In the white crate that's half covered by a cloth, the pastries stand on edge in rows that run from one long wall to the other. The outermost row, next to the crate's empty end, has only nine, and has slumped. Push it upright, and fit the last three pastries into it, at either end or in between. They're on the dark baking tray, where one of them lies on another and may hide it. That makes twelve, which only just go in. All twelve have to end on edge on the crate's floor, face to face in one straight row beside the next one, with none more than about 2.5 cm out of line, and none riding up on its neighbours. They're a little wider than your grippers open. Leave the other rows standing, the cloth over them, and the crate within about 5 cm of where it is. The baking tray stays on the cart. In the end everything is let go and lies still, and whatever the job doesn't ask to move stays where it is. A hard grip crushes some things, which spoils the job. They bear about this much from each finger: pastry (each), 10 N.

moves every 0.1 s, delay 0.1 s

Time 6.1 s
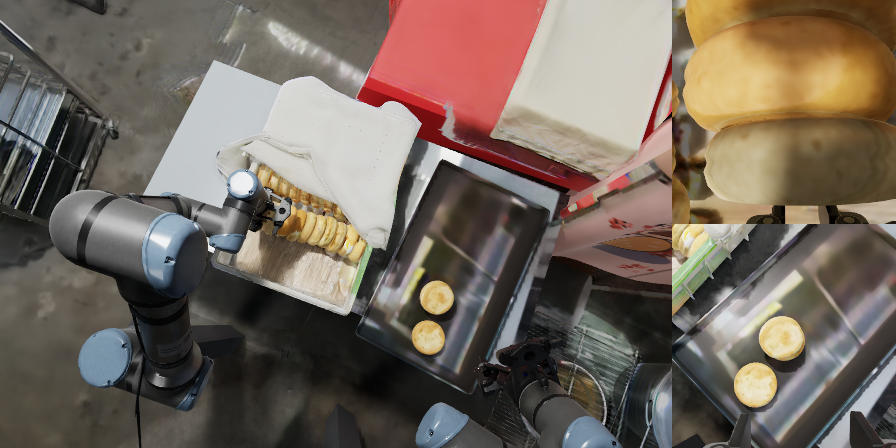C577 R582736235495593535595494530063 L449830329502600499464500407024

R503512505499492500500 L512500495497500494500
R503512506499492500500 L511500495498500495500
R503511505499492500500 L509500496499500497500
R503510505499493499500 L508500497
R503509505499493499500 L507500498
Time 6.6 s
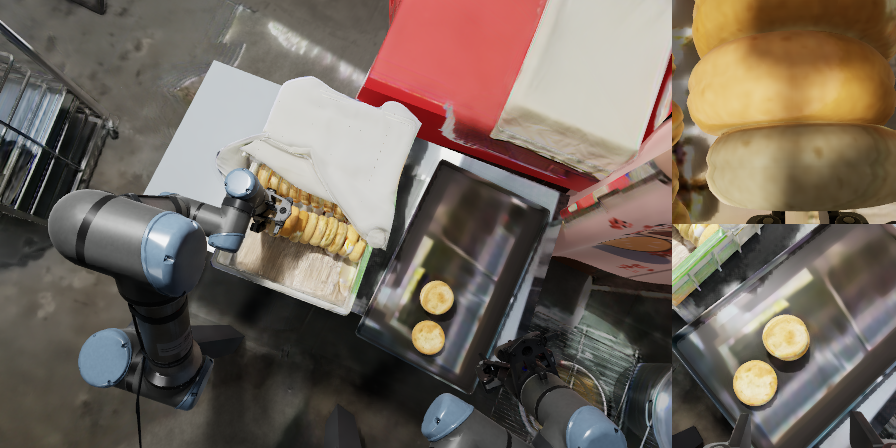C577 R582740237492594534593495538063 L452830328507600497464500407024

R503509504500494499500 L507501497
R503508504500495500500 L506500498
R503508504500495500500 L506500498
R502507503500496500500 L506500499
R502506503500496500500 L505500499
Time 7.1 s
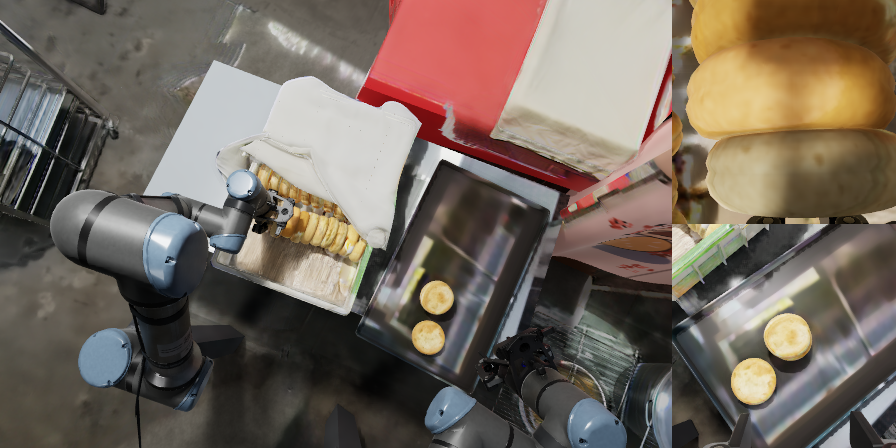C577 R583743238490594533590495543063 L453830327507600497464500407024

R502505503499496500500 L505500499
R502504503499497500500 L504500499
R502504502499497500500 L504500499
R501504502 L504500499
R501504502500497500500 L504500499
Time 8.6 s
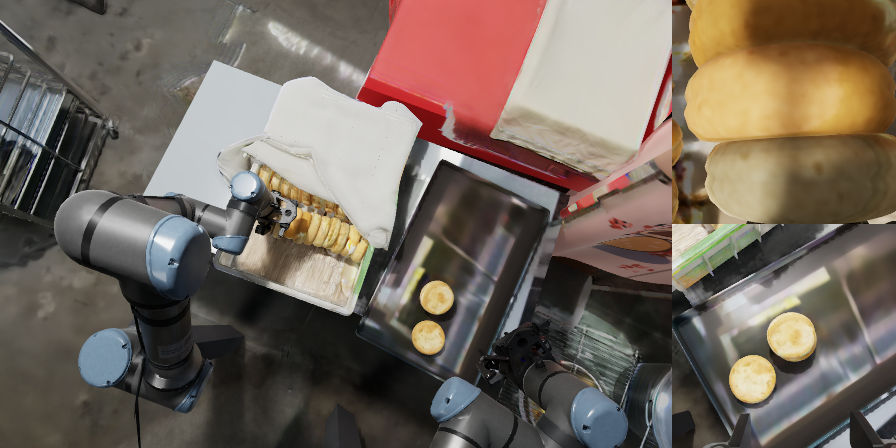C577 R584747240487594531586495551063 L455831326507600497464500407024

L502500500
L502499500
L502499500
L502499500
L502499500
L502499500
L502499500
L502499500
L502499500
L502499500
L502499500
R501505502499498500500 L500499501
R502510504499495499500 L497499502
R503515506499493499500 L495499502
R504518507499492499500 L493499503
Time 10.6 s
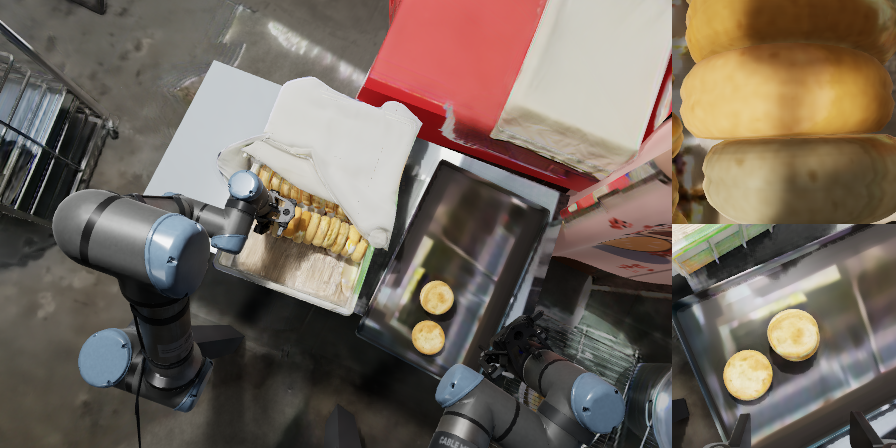C577 R586754242485595527580495560063 L455831327508600497464500407024

R503515506499493500500 L506500499
R503514506499493500500 L505500499
R503512505499494500500 L504500499
R503512505499494500500 L504500499
R502512505500494500500 L504500499
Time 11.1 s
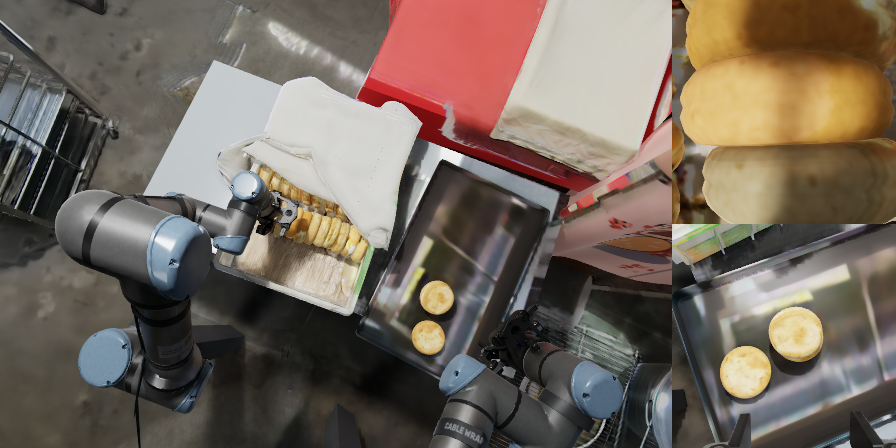C577 R587758244483595525575496566063 L456831326508600497464500407024

R502511505500495500500 L503500499
R502510504500495500500 L503500499
R502509504499496500500 L503500499
R502509503499496500500 L502500499
R502508503499496500500 L502500499
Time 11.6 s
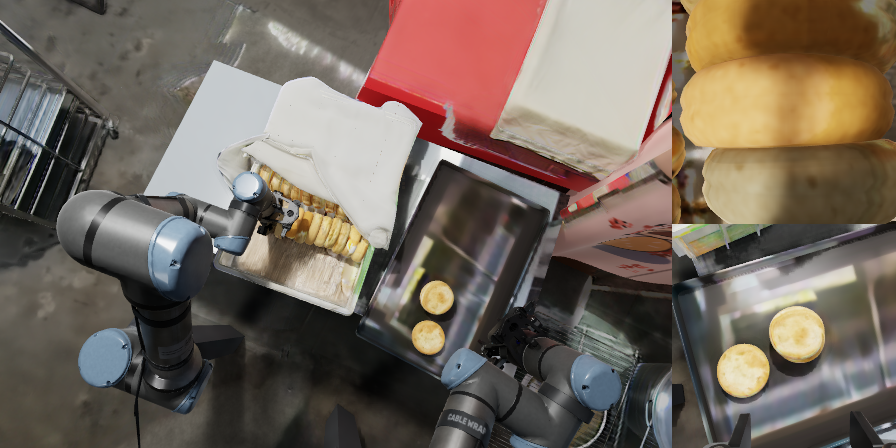C577 R587761246481595524571496570063 L457831326508600497464500407024

R502508503499497500500 L502500499
R502507502499497500500 L502500499
R501506502 L502500499
R501505502500498500500
R501505501500498499500
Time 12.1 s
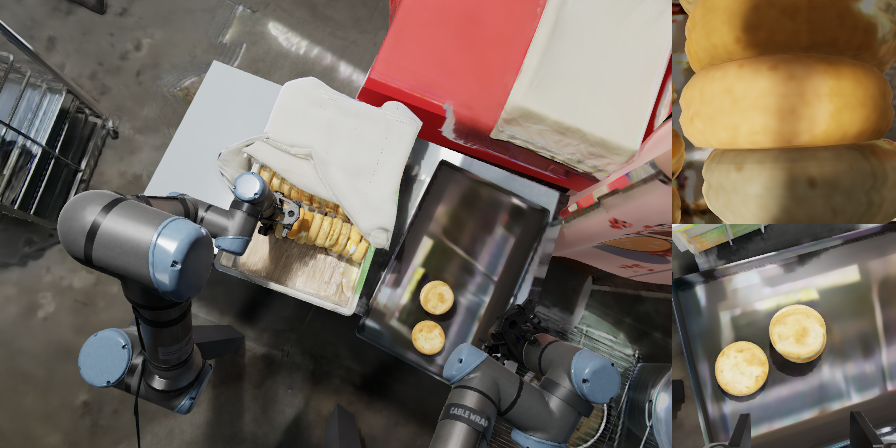C577 R588764246481596522569497572063 L457831326508600497464500407024

R501504502
R501504502500498499500
R500505501
R500505501499497500500
R500505501
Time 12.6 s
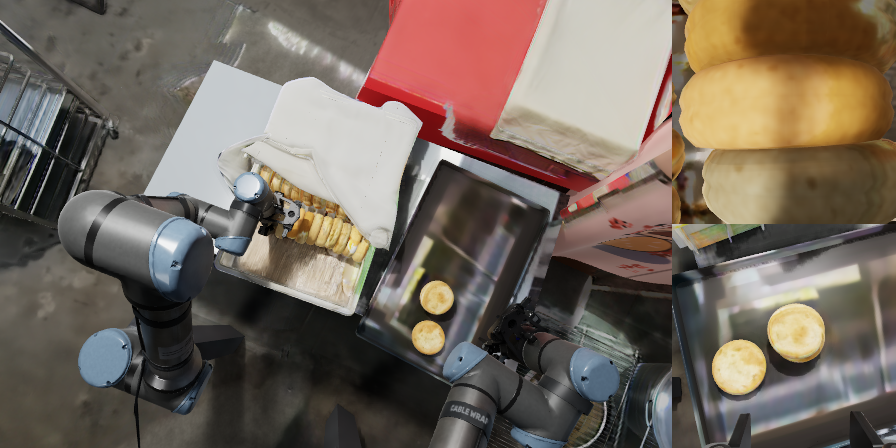C577 R589765247481596522568496573063 L458831326508600497464500407024

R500505501
R500504501
R500504501500498500500
R500504501
R500504502
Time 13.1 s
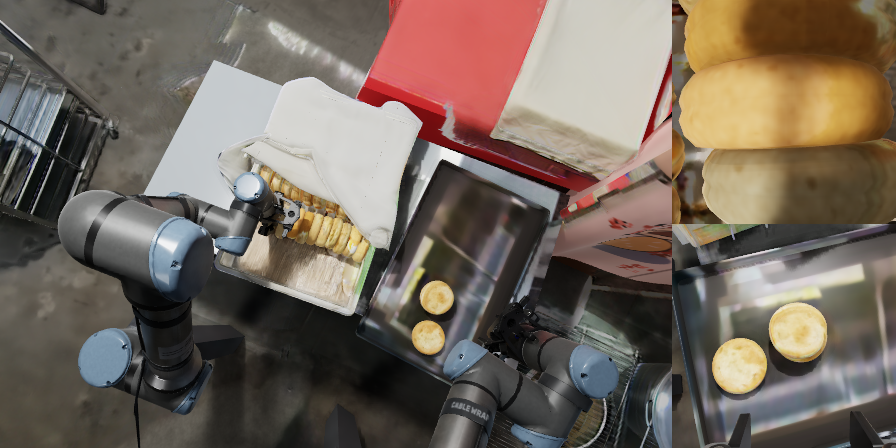C577 R589766247480596521566497575063 L458831326508600497464500407024

R500503501
R500503501
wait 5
R499506501499498500500 L496496501500499501500
R500510503499497500500 L492493503
R500515504499496500500 L489489504501498503500
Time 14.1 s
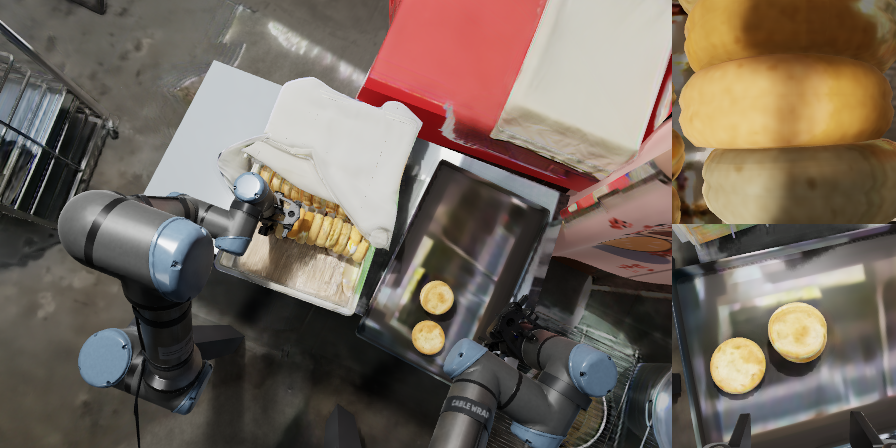C577 R589767248480596521565497576063 L457831326507600497465500407024

R500518505499495500500 L487486505501498503500
R501519506499495500500 L488483504501499503500
R501520507499495500500 L489481503501499503500
R501521507499495500500 L492479502
R501521507500495499500 L493478501
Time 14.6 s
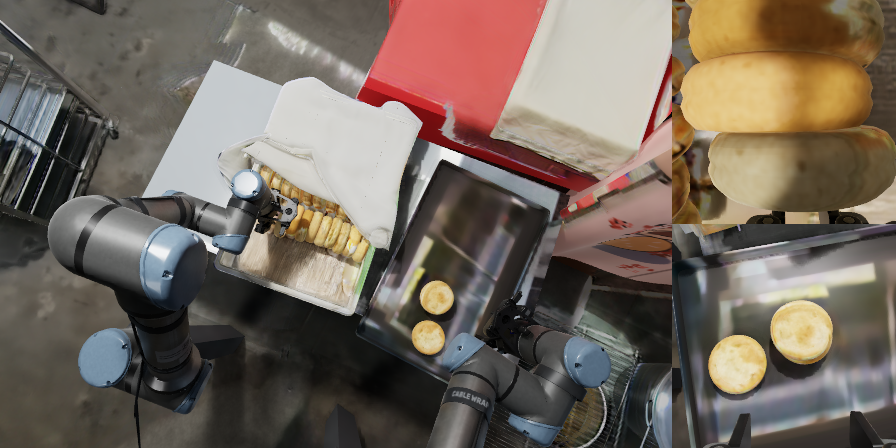C577 R589773249479596519562498579063 L455827327505600498466500406024

R501521507500495499500 L494478501501500502500
R501521507500495499500 L494477501
R500521506499495500500 L494477501501500502500
R500521507499495500500 L495477501
R500521507499495500500 L495478501500500502500
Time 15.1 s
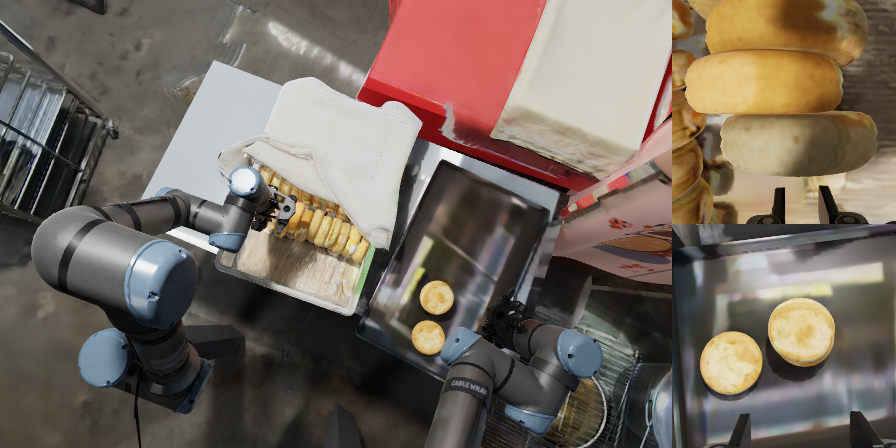C577 R589779251478596518558498582063 L453820327503600499466500406024

R501521507499495500500 L495478501500500502500
R501521507499495500500 L495477502500500502540
R501521507499495499500 L496477502501500502540
R501520507500495499500 L497477502501500502540
R501520507500495499500 L497477502501500501540
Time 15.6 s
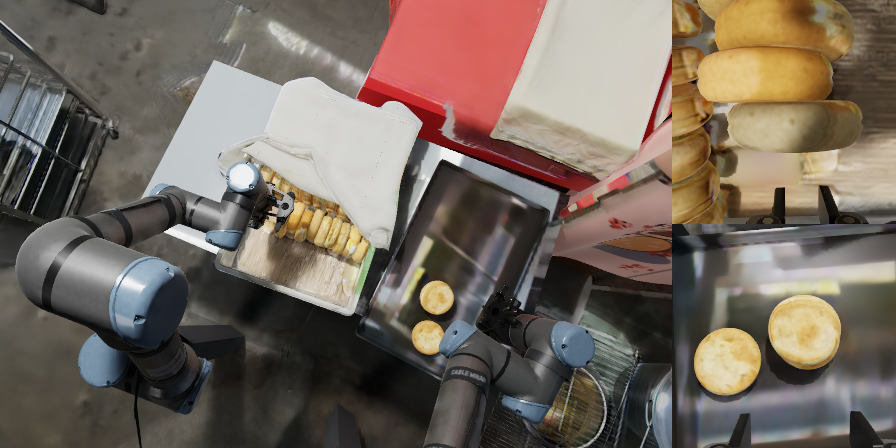C577 R589786253477596515553499585063 L452814328501600499466500406028

R501515506500496500500 L498482501500500501536
R501515505500496500500 L498483501500500501522
R501514505500497500500 L499484501500500500507
R501513505500497500500 L499485501
R500512505 L499485501
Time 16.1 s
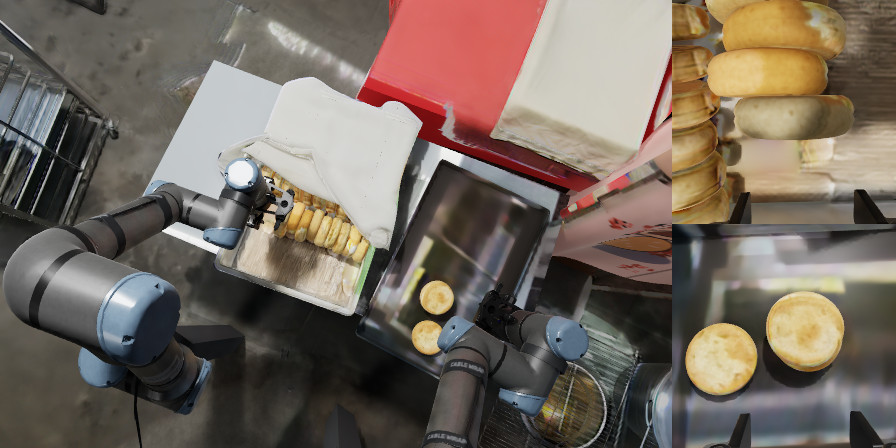C577 R589791254477596514550499587063 L452808328500600500466500406066

R500511505499497500500 L499486501
R500511505 L499486501
R501510504499497500500 L499487502
R501509504 L499488502
R501508504 L499489502
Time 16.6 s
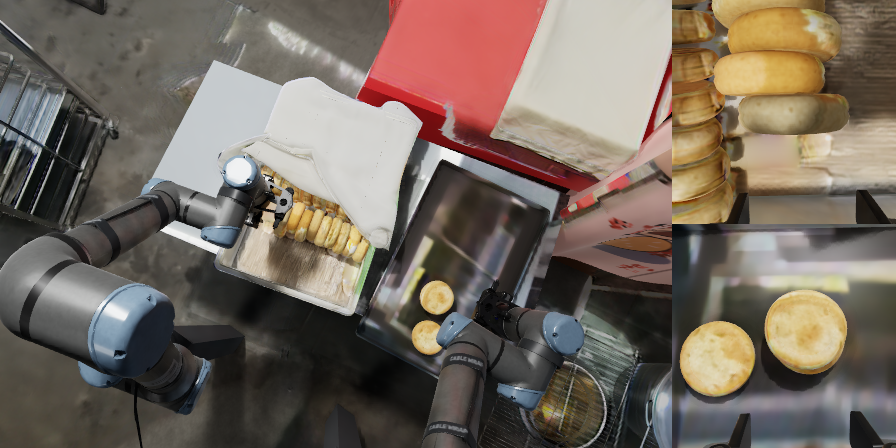C577 R589794255476596513547500588063 L452805328500600500466500406067

R501507504500498499500 L499490501
R501507503 L499491501
R501506503 L499492501
R501506503500498500500 L499493501
R500505502 L498494501
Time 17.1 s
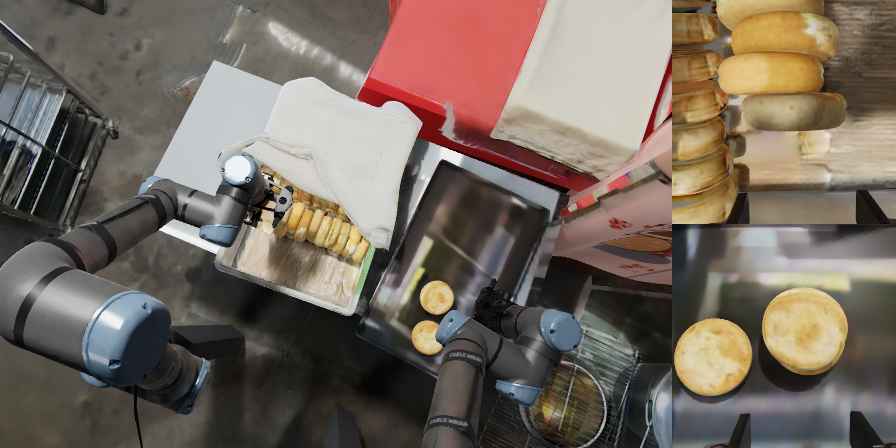C577 R589797256477596512546500589063 L452802328500600500466500406067

R500504502 L498494501
R500503502 L499494501
R500503502 L499494501
R500503502 L499494501
R501503502500499499500 L499495501
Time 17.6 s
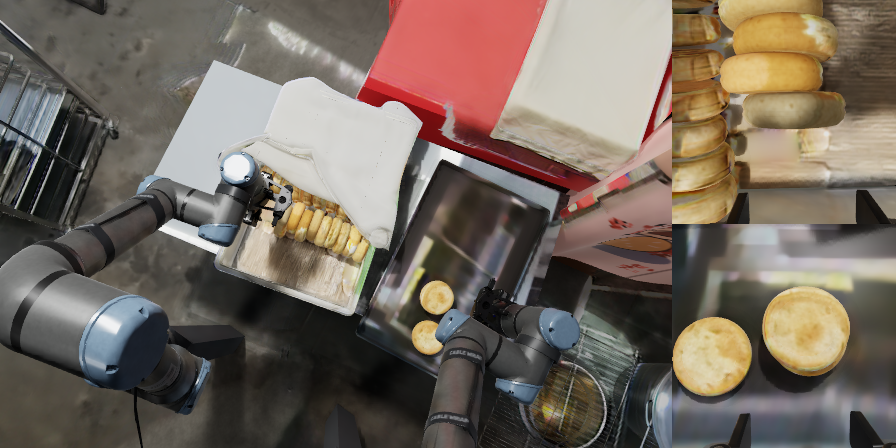C577 R589798256476596512545500590063 L452801328500600500466500406067

R501503502 L499495501
R501504502 L499495501
R501504502 L499495501
R500504502500499500500 L499495501
R500504502 L499495501
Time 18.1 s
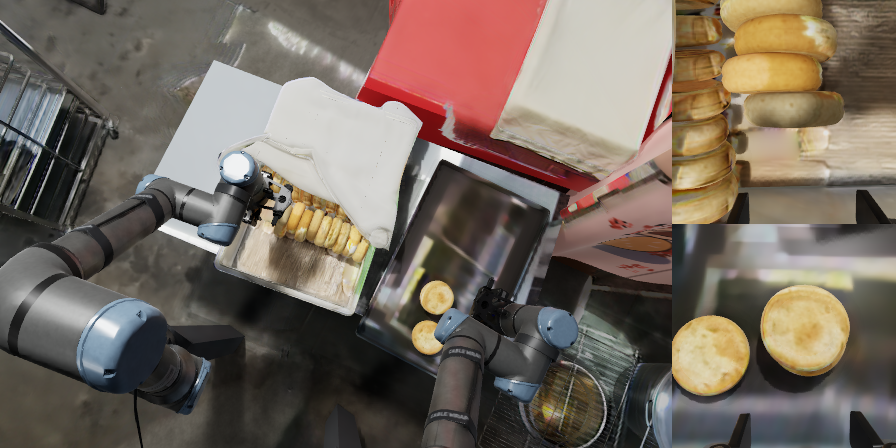C577 R589799257477597512544500590063 L452799328500600500466500406067

R500503502 L499495501
R500502502 L499496501
R501501502 L499496501
L499497501
L499498501
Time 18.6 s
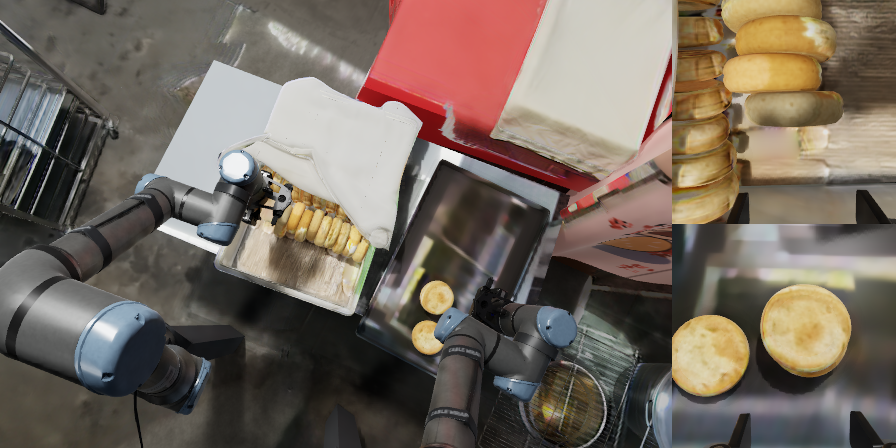C577 R589801257476596511543500590063 L452798328500600500466500406067

L499498501
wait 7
L502501500
L509500500500497499500
L519499500499495497500
L532498500498491495500
L545497499497488493500
L558495497495485492500
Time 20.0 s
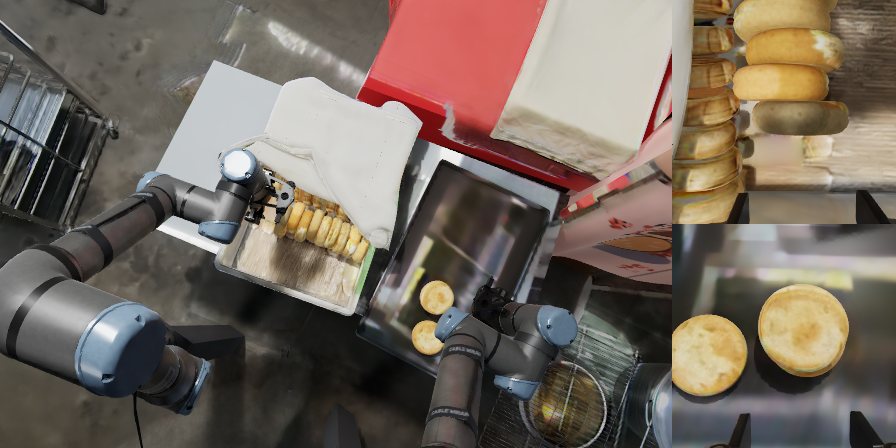C577 R589800257476596511543500590063 L455797329502600499469500405067

L570494495493482490500
L581492492491479489500
L591490487489476489500
L599488482487474488500
L605486476485473489500
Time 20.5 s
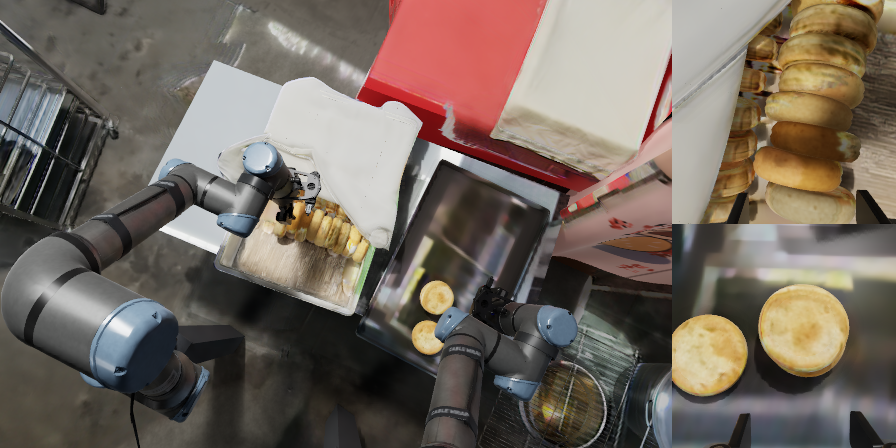C577 R589800257476596511543500590063 L476795327513599494488495401067

L609484469483472489500
L612482463480472490500
L612480456478472492500
L611479450476473493500
L608478445475473495500
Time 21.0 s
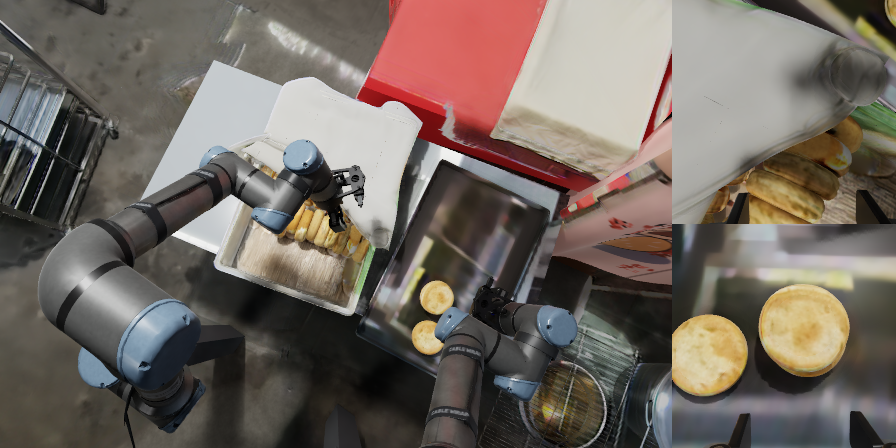C577 R589800257476596511543500590063 L509790318528594482515478404067

L604477441474475497500
L598477438474476498500
L590477437474478500500
L582478437475480501500
L572480440476483502500
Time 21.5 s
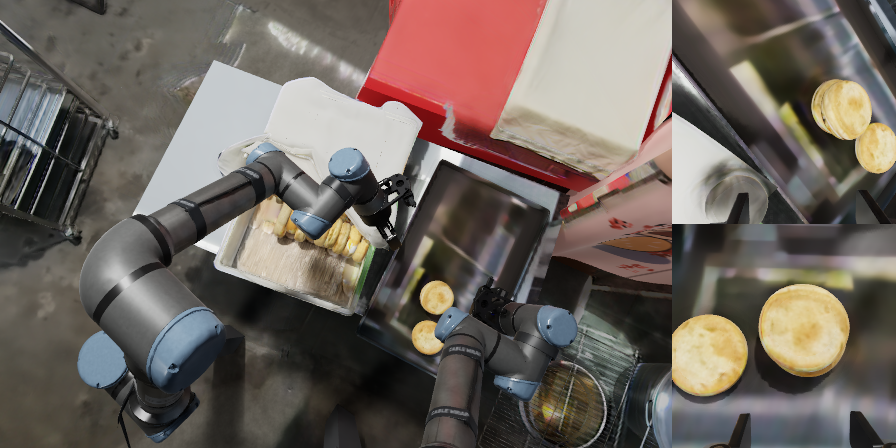C577 R589800257476596511543500590063 L539783301538587467537453420067

L562482444478485503500
L552485451481488503500
L541488460485490503500
L529492470489493503500
L519495480493496502500
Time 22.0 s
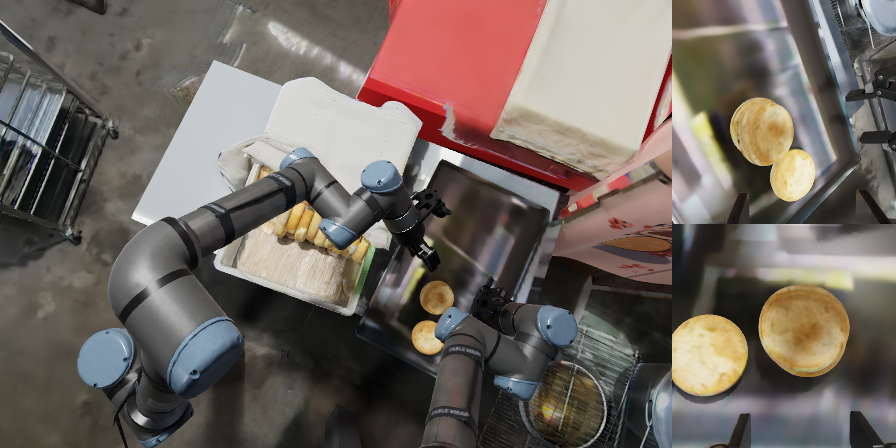C577 R589800257476596511543500590063 L557777286542579456549439438067

L511498488496498501500
L505500493
L502501496
L501501498
L501501498
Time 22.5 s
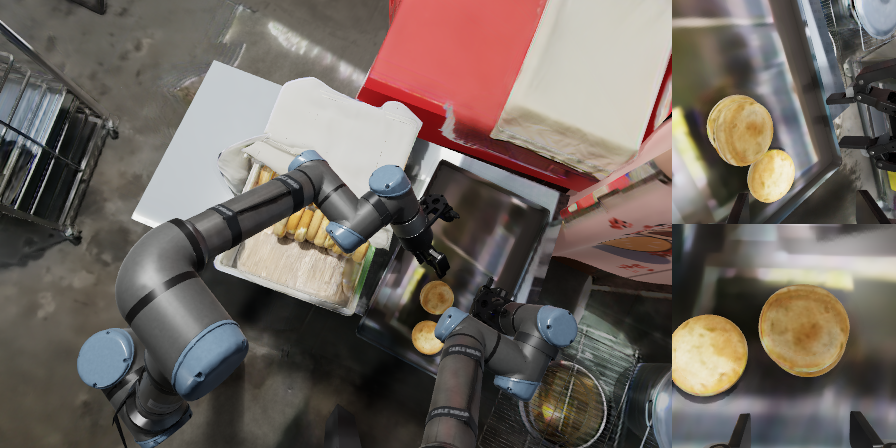C577 R589800257476596511543500590063 L561776282542578453552437442067

L501502499
hold
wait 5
R499503500500501500500 L500505500
R497507500500503500500 L500510500
R496510500500505500500 L500516499
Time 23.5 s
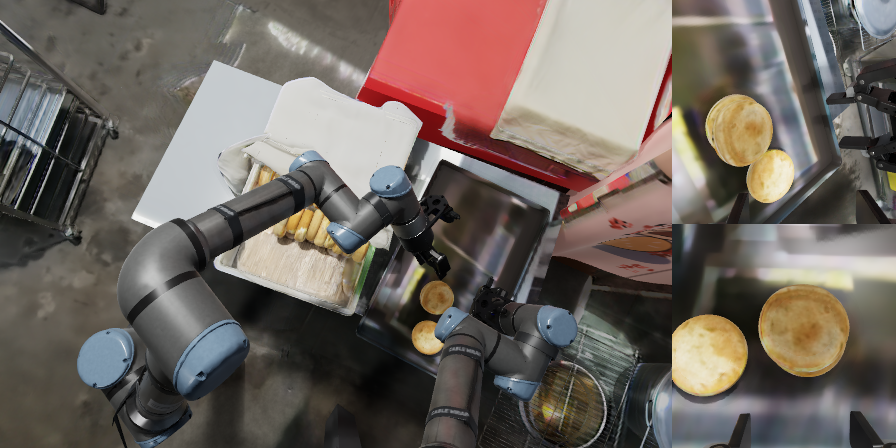C577 R589800257476596512543500590063 L561776282542578453552437442067

R495513499500507500500 L500520498
R494515499500508500500 L500522498
R494516499500508500500 L501523497
R494516499499509500500 L501524498
R494517500499509500500 L501524497
